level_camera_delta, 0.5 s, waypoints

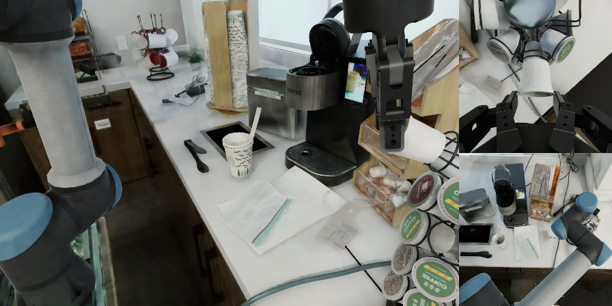R 167 145 298, 16 98 -7, -33 -1 -94, 46. Camera 488, -4 48 87, 100 8 0

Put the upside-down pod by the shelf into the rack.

R530512491500500500460
